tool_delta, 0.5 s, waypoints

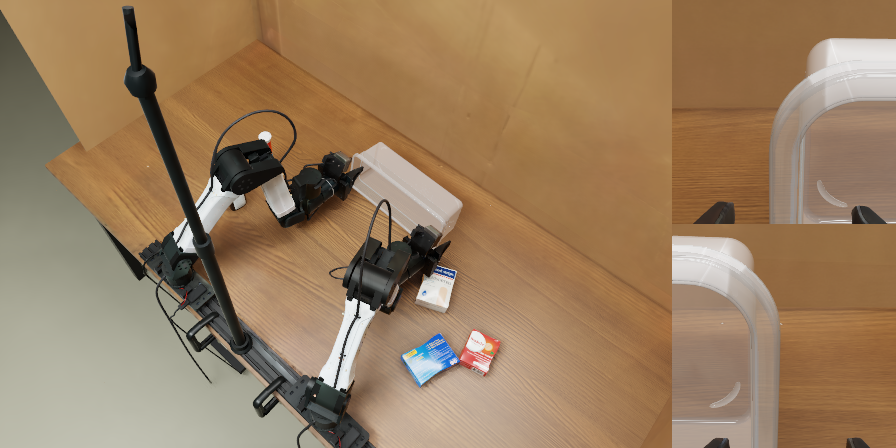R 261 1232 729, 74 13 66, 67 -6 -74, 40. L 45 1220 956, 69 9 72, 72 2 -69, 39. Camera 1302, 0 85 53, 100 0 0

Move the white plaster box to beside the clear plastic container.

R541531451522462500557 L570466465498453498501
